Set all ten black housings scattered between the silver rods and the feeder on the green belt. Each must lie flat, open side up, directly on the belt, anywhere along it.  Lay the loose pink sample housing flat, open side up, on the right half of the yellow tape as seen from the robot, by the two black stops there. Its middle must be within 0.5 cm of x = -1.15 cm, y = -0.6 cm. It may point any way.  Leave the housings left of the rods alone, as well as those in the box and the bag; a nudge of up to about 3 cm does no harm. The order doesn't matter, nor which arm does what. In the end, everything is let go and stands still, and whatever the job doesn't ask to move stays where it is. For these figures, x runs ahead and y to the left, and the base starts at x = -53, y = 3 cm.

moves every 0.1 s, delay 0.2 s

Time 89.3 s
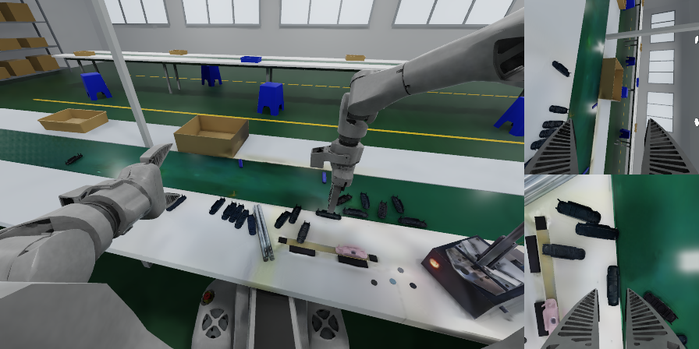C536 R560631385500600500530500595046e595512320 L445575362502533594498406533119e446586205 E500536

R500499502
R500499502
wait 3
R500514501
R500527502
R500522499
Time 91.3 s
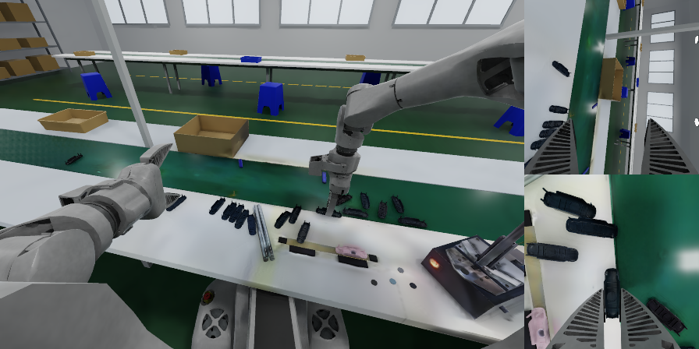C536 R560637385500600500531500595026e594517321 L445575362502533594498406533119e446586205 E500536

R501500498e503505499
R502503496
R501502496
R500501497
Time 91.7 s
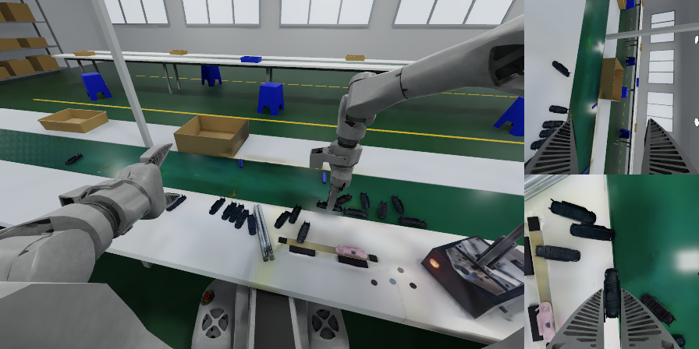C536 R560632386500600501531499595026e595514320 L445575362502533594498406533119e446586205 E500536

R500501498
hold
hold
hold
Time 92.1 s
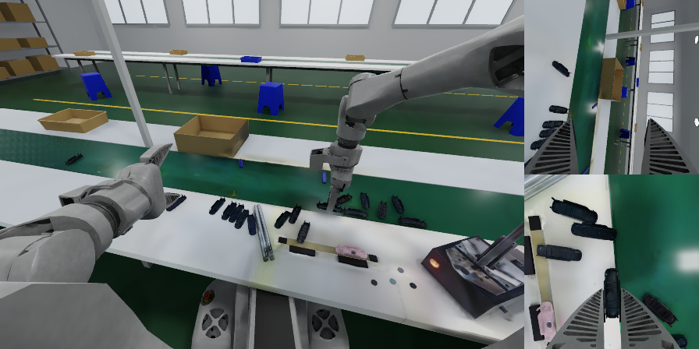C536 R560633386500600501531499595026e594515321 L445575362502533594498406533119e446586205 E500536

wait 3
R499502514500497500500
R498505527500494500500
R498517525500495500500
R498527516500497500500
R499523506
R500514501
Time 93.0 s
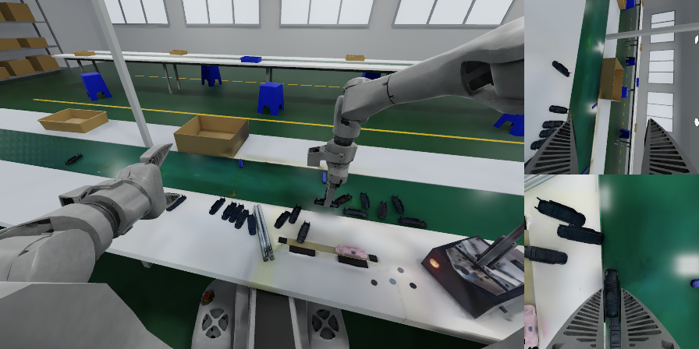C536 R559636394500600501526499597026e589519323 L445575362502533594498406533119e446586205 E500536

R501506500500499500514
R501502501500499500514
R495488499500500499510
R490475496
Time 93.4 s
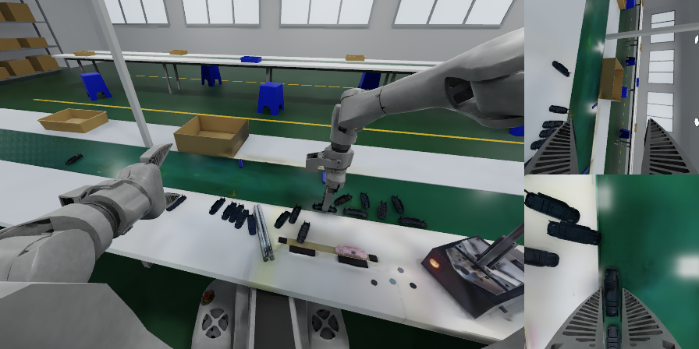C536 R559641395500600500525500597033e587523324 L445575362502533594498406533119e446586205 E500536

R483480494500493498506e499487501
R479490494500485497506e494494502
R478499490500483495500
R476499491500482495500
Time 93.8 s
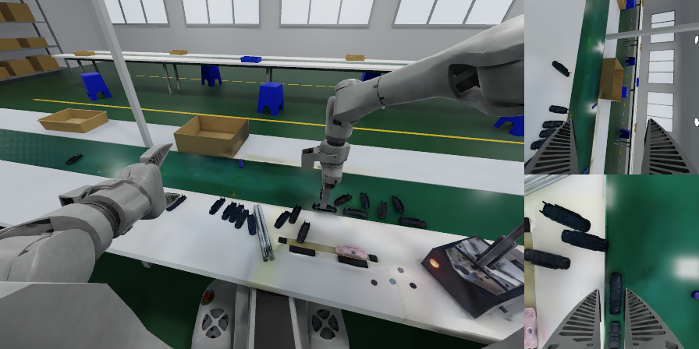C536 R555635393503600500518500598042e586520324 L445575362502533594498406533119e446586205 E500536

R477499492500481495500
R477499492500481495500
R477499491501482495500
R478498491501482495500
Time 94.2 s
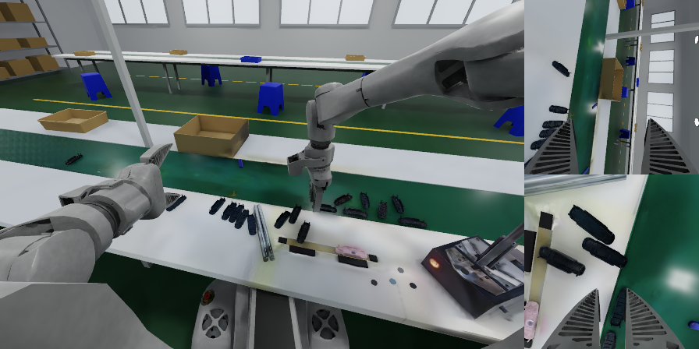C536 R546635389509600501493500600043e581517326 L445575362502533594498406533119e446586205 E500536

R478498492502482495500
R478499491502482495500
R478499491502481495500e489495502
R478499492502481496500e490496501
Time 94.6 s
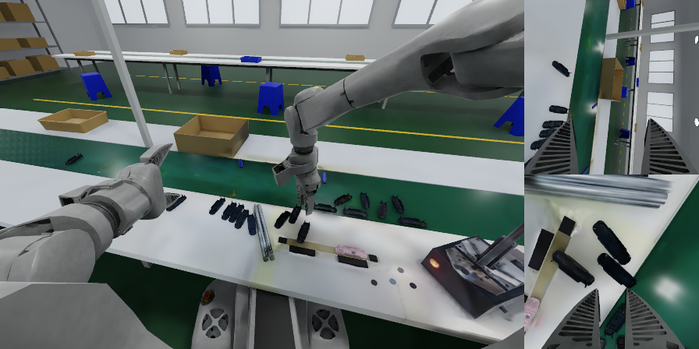C536 R537635385516599506469500595043e576514327 L445575362502533594498406533119e446586205 E500536

R476500489502482496500
R477500490503482496500
R478500491503482496500
R480499492503483496500
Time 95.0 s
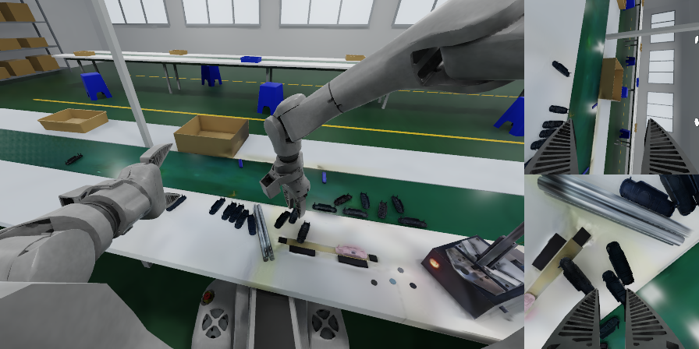C536 R530635383520597512448500586043e572512327 L445575362502533594498406533119e446586205 E500536

R487499495502489498500
R489495496502490498500
R488491496503488498500
R485489494503487498500
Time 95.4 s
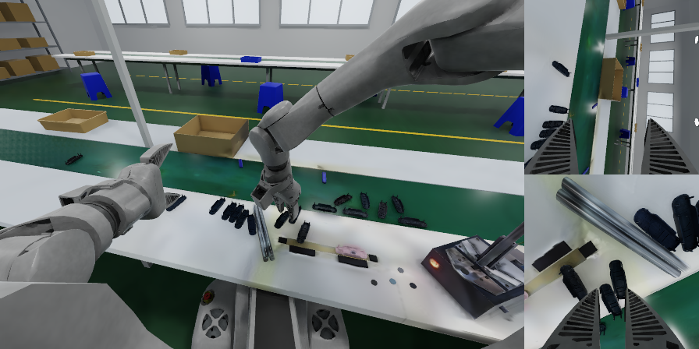C536 R522634379521596520430500572043e567509328 L445575362502533594498406533119e446586205 E500536

R486489495503487498500
R491493498502492498500
R497498499501497499500e500501500
Re503503501
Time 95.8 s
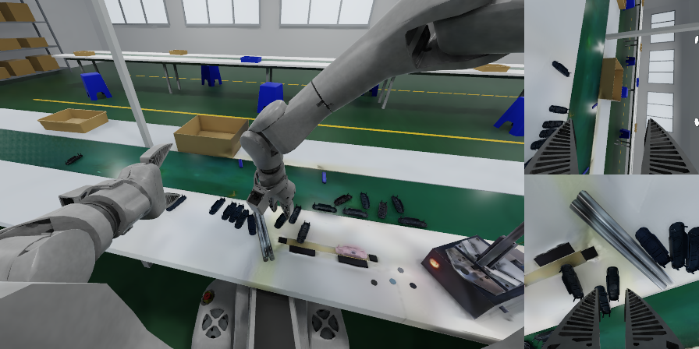C536 R516631377519594527420499559043e565504327 L445575362502533594498406533119e446586205 E500536

hold
hold
hold
hold
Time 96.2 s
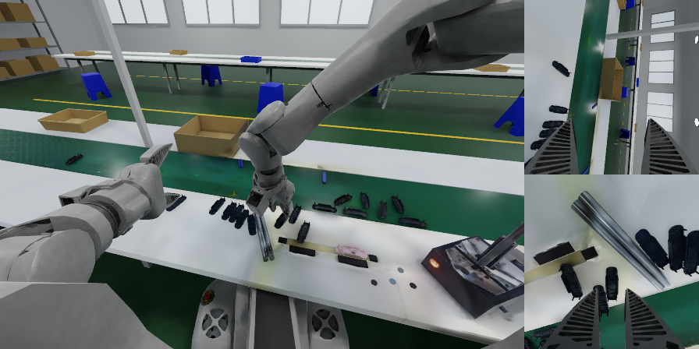C536 R516630377520594528418500558043e565504327 L445575362502533594498406533119e446586205 E500536

R500513501
R500525501
R501526501
R500521501
R500513502500500500494
R501508501501500500494
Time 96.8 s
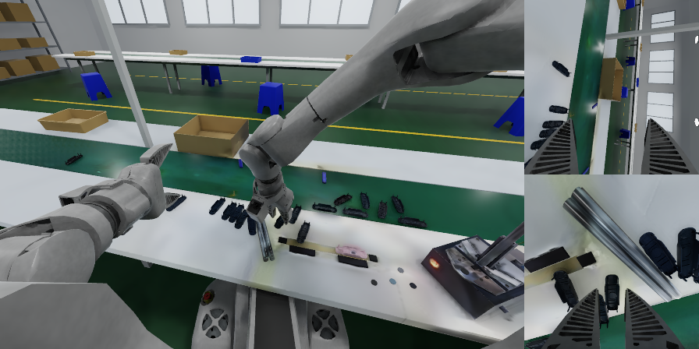C536 R516637377520594528418500558043e564509328 L445575362502533594498406533119e446586205 E500536

R501504501501500500481
R501502501500500500485
R501499501500500500494
R501496501
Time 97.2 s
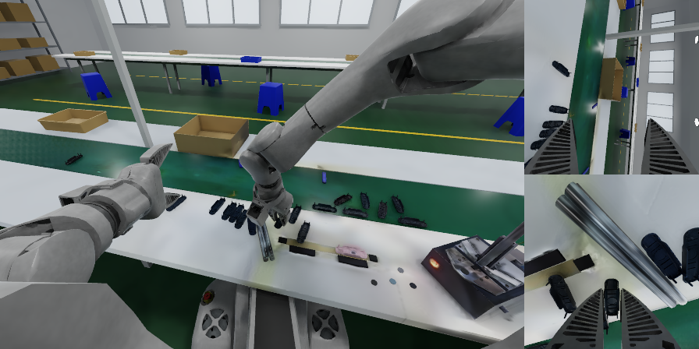C536 R516641377520594528419499558028e563512328 L445575362502533594498406533119e446586205 E500536

R501482501
R500468501
R499476501500500500507
R500490502e505498500
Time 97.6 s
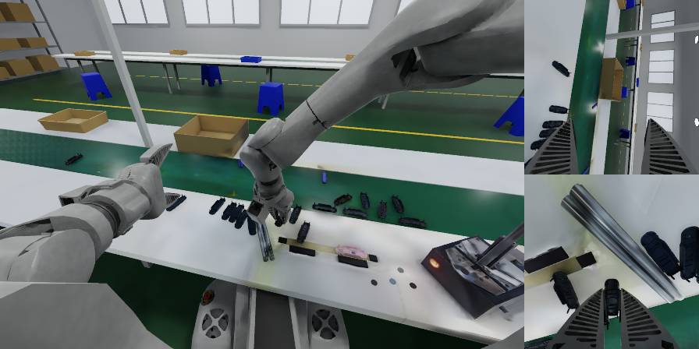C536 R516638377520594528419500558025e564510328 L445575362502533594498406533119e446586205 E500536

Re504503500
hold
hold
hold
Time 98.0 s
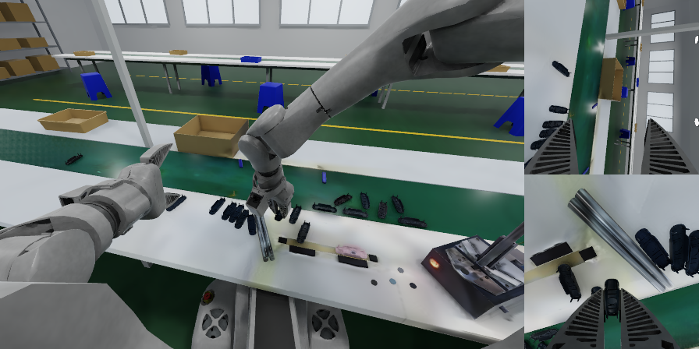C536 R516632378520594528419500558025e566507328 L445575362502533594498406533119e446586205 E500536

R503501514500492500500
R505501528500484500500
R506499537500482501500
R505498537500482501500
R507498537500481500500
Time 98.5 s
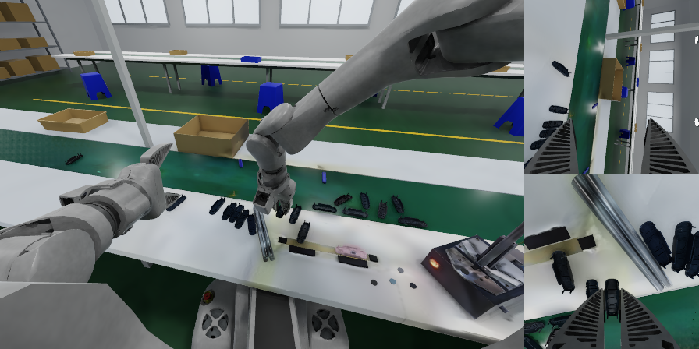C536 R517633384515594530411500545025e568506327 L445575362502533594498406533119e446586205 E500536

R507499537500481500500
R507502536500482500500e509514501
R507506535500482500500e506520501
R506518528499485501500
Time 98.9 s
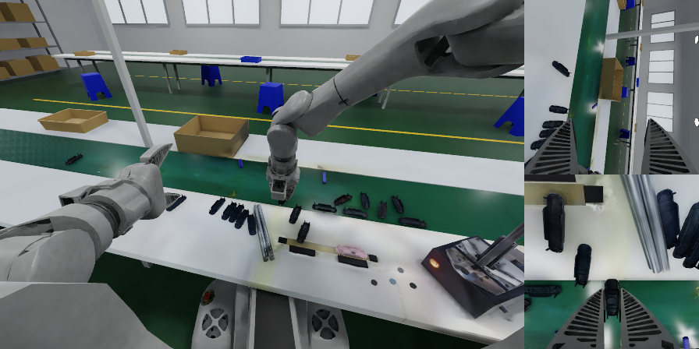C536 R519632397507594534403500522025e572507327 L445575362502533594498406533119e446586205 E500536

R505526522499488500500
R504522510499493499500
R501514501
R500506499500500500515
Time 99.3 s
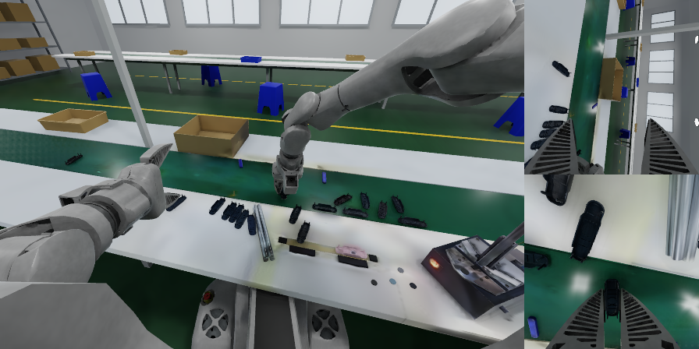C536 R521638411499594535400499499025e572516328 L445575362502533594498406533119e446586205 E500536

R501503500500500500515
R506490489500500500509
R510477478
R512480479500506500509
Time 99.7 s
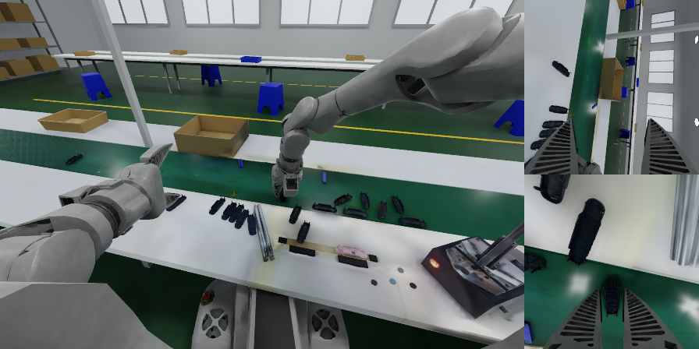C536 R521641411499594534400499498037e571518328 L445575362502533594498406533119e446586205 E500536

R511490483501512500509
R509496483501514500506
R507497482501514500500e511499497
R507497482501513500500e510501498
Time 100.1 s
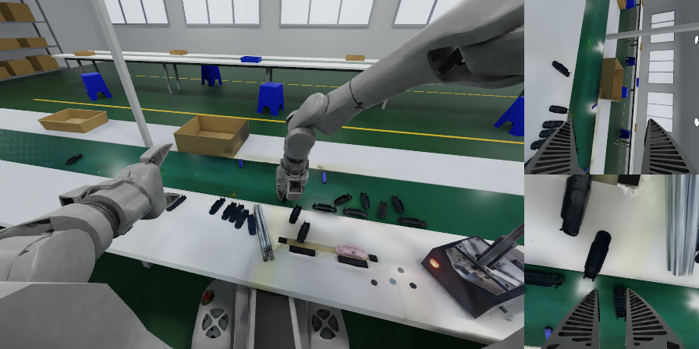C536 R525636401502594534400500506045e578510326 L445575362502533594498406533119e446586205 E500536

R508500480500513500500
R505500488500508500500
R504494491500507500500
R505489489500510500500
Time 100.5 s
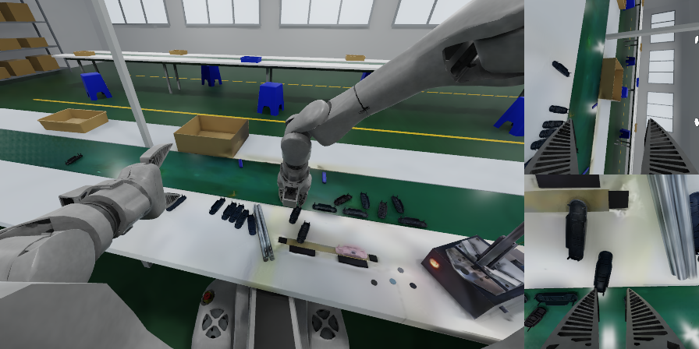C536 R528635393509594533403500526046e582509325 L445575362502533594498406533119e446586205 E500536

R505487487500511501500
R505487487501510501500
R504491493501506500500
R501496499
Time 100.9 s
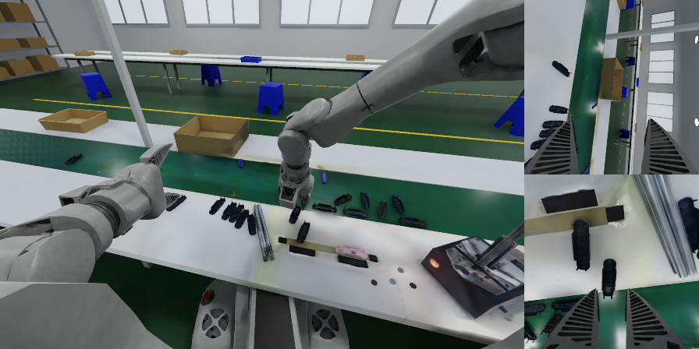C536 R530632387513594531408500539046e583507325 L445575362502533594498406533119e446586205 E500536

R500498501
R499498501
R499498501
R500498501
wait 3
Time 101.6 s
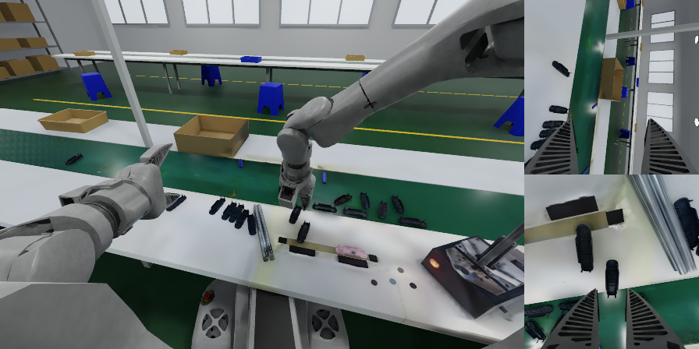C536 R530631386514594531409499542046e583507324 L445575362502533594498406533119e446586205 E500536

hold
R500513501
R500525501500502500500
R500527500
R501523499
R501515499500500500491
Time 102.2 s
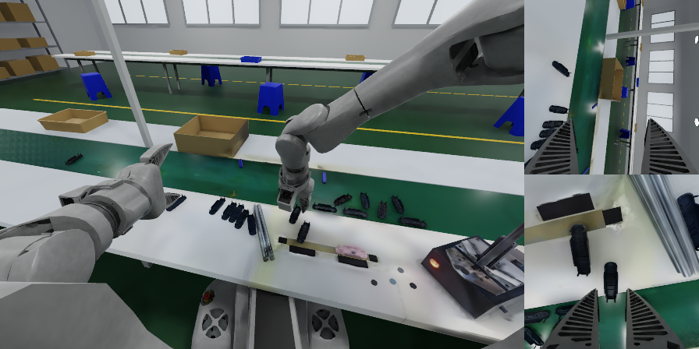C536 R530636386514594531410499543046e582509325 L445575362502533594498406533119e446586205 E500536

R501510500500500500491
R501505501500499500479
R501503501500499500485
R501500500500499500494
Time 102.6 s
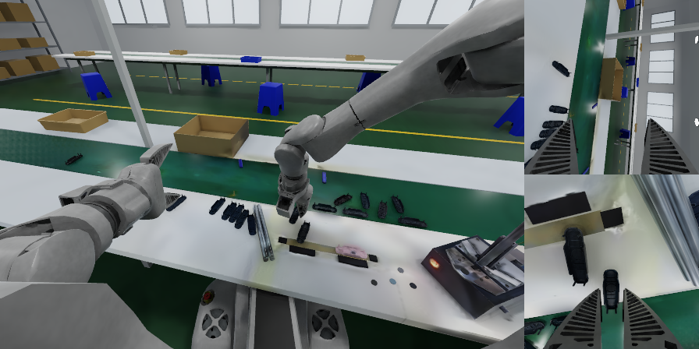C536 R530640386514594531410499544032e581513326 L445575362502533594498406533119e446586205 E500536

R501498500
R501483500
R501470499
R500478500500500500507
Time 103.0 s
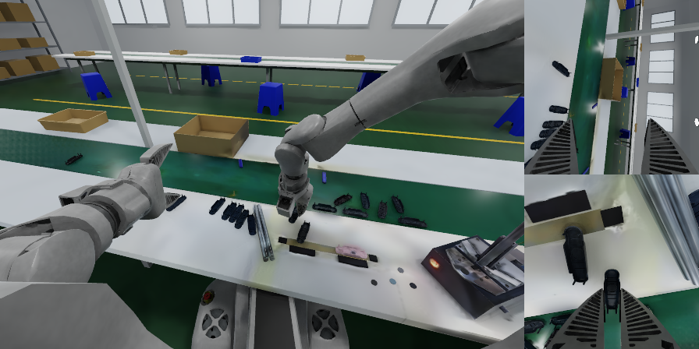C536 R530640386514594531410499544025e581513326 L445575362502533594498406533119e446586205 E500536

R500492501e504500499
Re503505500
R501503498
R500502498
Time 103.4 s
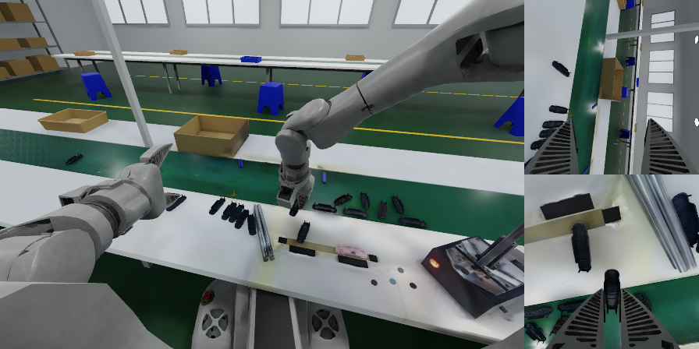C536 R530632387514594532410499544025e583508325 L445575362502533594498406533119e446586205 E500536

R500502498
hold
hold
hold
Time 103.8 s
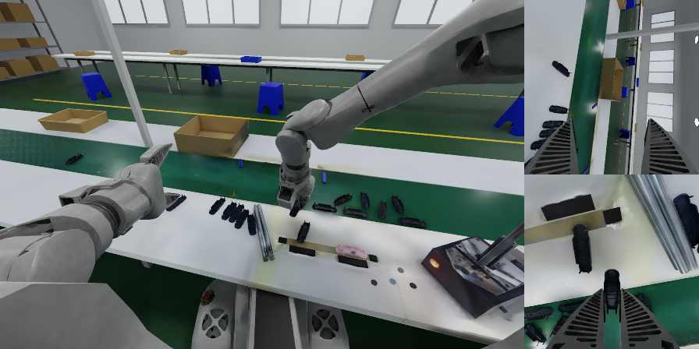C536 R530632386514594531410499544025e583509325 L445575362502533594498406533119e446586205 E500536

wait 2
R503500515
R507500529500502500500
R509500537501503500500
R507501535500503500500
R507503535
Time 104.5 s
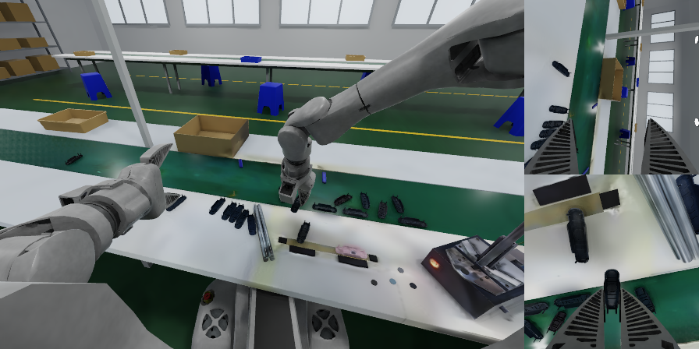C536 R533632394515594531411499545025e582511325 L445575362502533594498406533119e446586205 E500536

R507506534500502500500
R506516527
R504524521500502500500e486534501
R500520510e490527500
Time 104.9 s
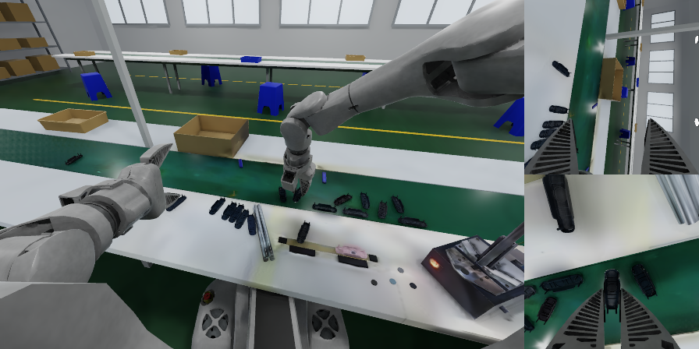C536 R536634407516594531412499547025e578518326 L445575362502533594498406533119e446586205 E500536

R501515500
R500506499500500500515
R499501501500500500515
R498488496500500500509
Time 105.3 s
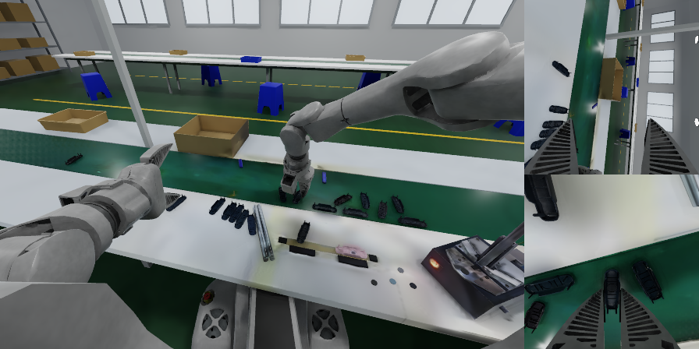C536 R537641411516594530413500548027e575525327 L445575362502533594498406533119e446586205 E500536

R499476490
R499479480501500500509
R499489473501500500509
R501496468500500500506
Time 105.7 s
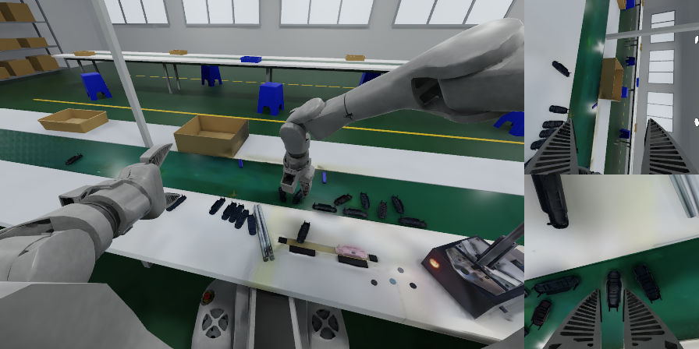C536 R536637407516594530412500548040e578522326 L445575362502533594498406533119e446586205 E500536

R502496468
R502497468501500500500
R501497468e517495494
R500497469501499500500e516497494
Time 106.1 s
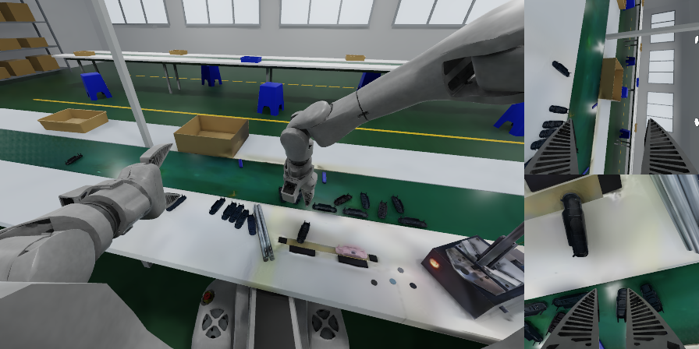C536 R535636395516594530412500547046e583516325 L445575362502533594498406533119e446586205 E500536

R500498467
R501498469
R502498474500499500500
R502498481
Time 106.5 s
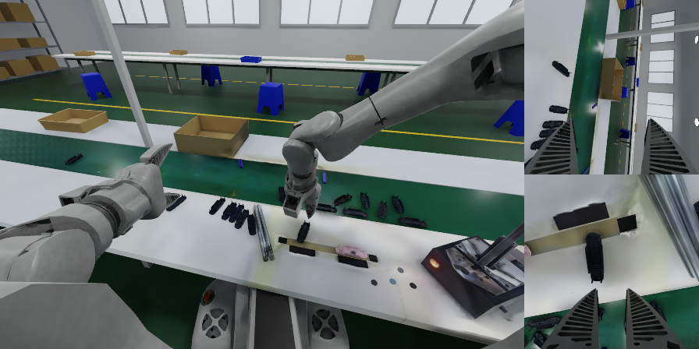C536 R534635381515594531411499545046e589514323 L445575362502533594498406533119e446586205 E500536

R501489478
R500481471
R501486481
R502494496
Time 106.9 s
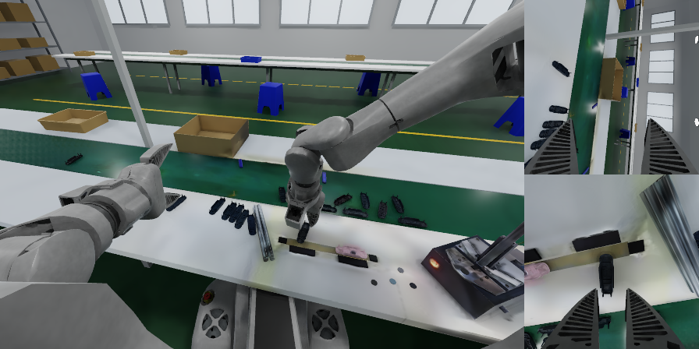C536 R534633369514594531410500544046e592511322 L445575362502533594498406533119e446586205 E500536

R502498502
R502498501
R502498501
hold
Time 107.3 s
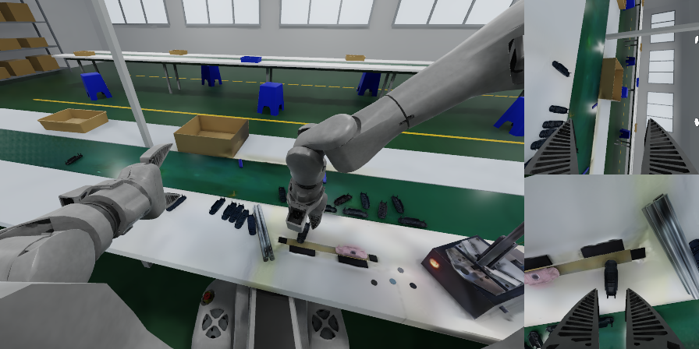C536 R534631366515594531410499544046e593509321 L445575362502533594498406533119e446586205 E500536

hold
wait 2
R500513500
R500525500500499500500
R500527500
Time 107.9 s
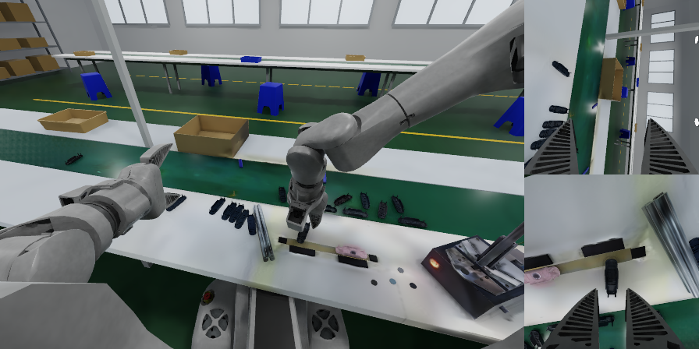C536 R534631366515594531411500545046e593509321 L445575362502533594498406533119e446586205 E500536

R499521499
R499514500500500500491
R499509501500500500491
R499504501501499500479
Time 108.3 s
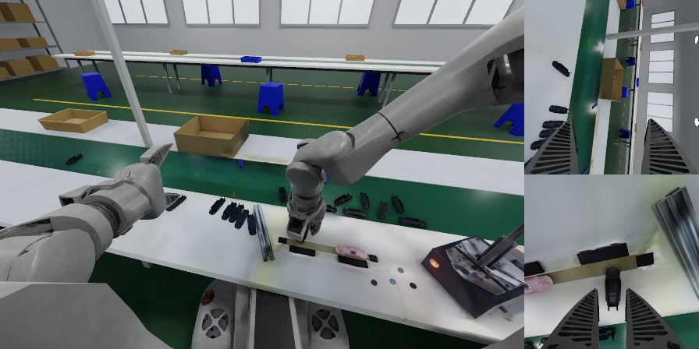C536 R535639366515594531410500544044e592514322 L445575362502533594498406533119e446586205 E500536

R499502501501499500485
R499499500500499500494
R499497500
R499482500
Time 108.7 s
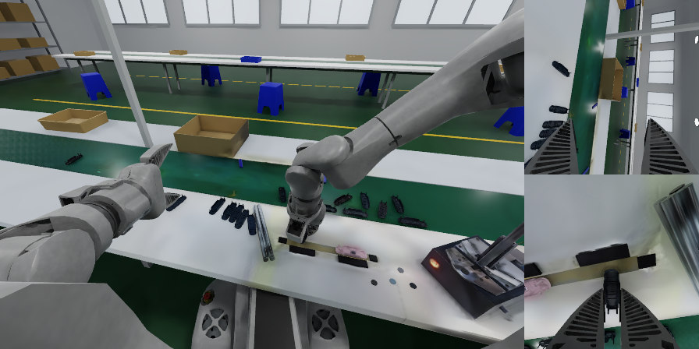C536 R535641366515594531410500544025e591514322 L445575362502533594498406533119e446586205 E500536

R499469500
R497477502501500501507
R498491502
hold
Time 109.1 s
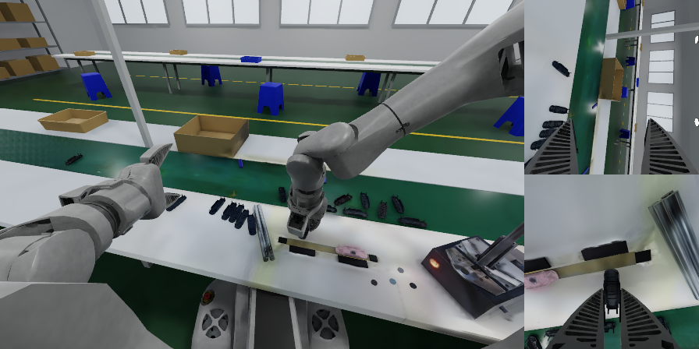C536 R535635366515594531410500544025e592511321 L445575362502533594498406533119e446586205 E500536

hold
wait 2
R504500514
R510500528
R509499525
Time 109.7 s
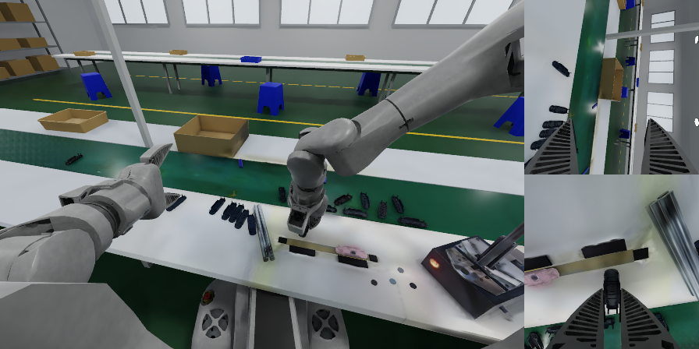C536 R535633367515594531410500544025e593510321 L445575362502533594498406533119e446586205 E500536

R510500525500501500500
R512501531
R510501523
R510502522
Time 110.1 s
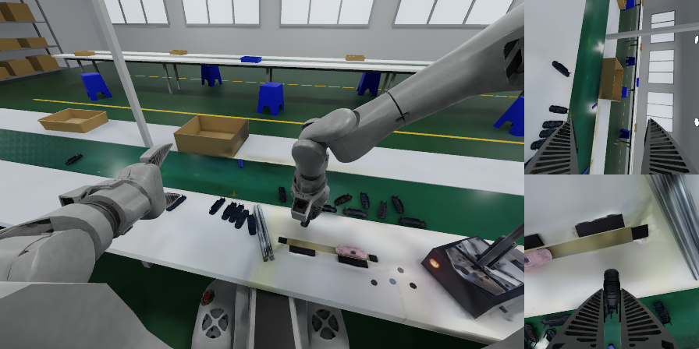C536 R539632377515594531411499545025e594510320 L445575362502533594498406533119e446586205 E500536

R512503529500501500500
R510502523
R508502522
R509502529499500500500
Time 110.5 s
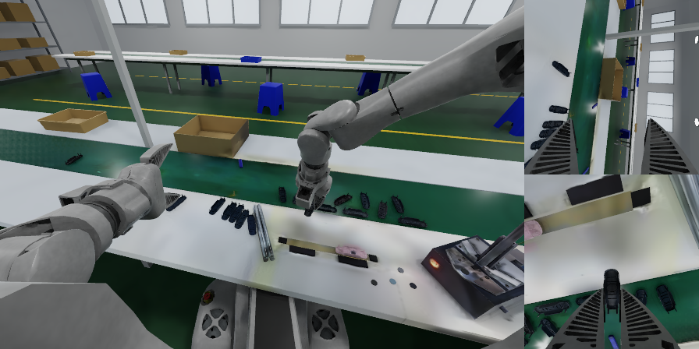C536 R543632387515594531411499546025e594511320 L445575362502533594498406533119e446586205 E500536

R507501523
R507502522
R509503528500501500500
R508503522e496514502
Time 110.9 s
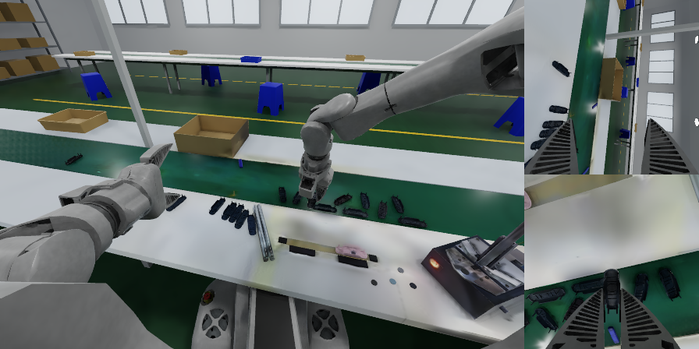C536 R547632396516594531412500547025e593513321 L445575362502533594498406533119e446586205 E500536

R507506521e495517502
R513509526
R510507520
R506516516
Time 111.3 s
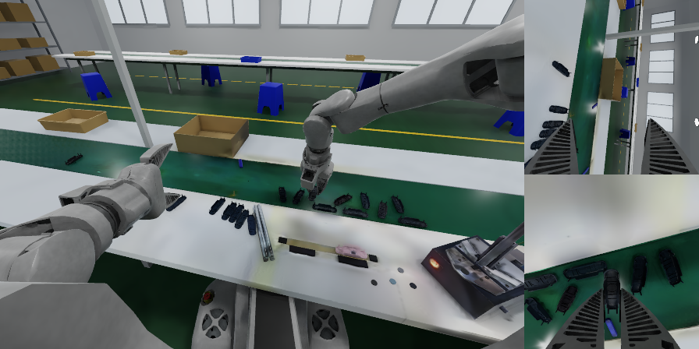C536 R551632408516594531412499548025e590518323 L445575362502533594498406533119e446586205 E500536

R506525518500500500500
R504522511
R499515501
R498507499500499500514
